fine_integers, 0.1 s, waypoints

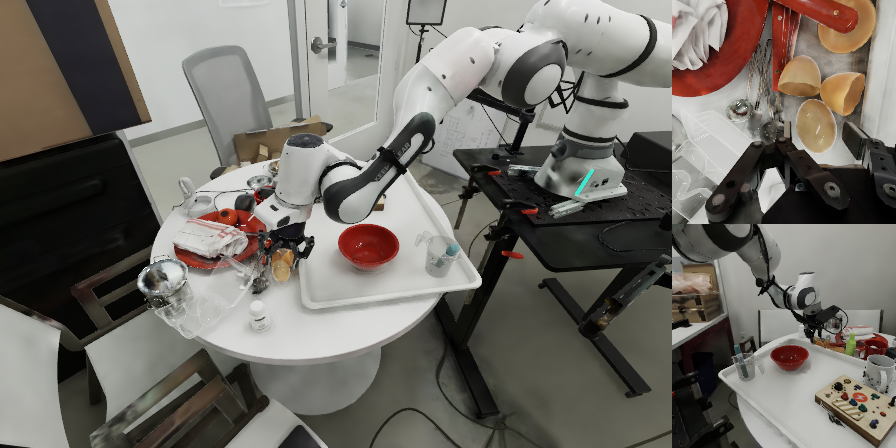R 797 146 42, 24 3 -97, -97 -1 -24, 53. Camera 707 723 636, -7 -77 -63, -100 9 0
79670,14583,4151,-20947,20730,-2249,5308

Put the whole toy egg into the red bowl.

80482,15243,2712,-20961,20120,-2258,5322
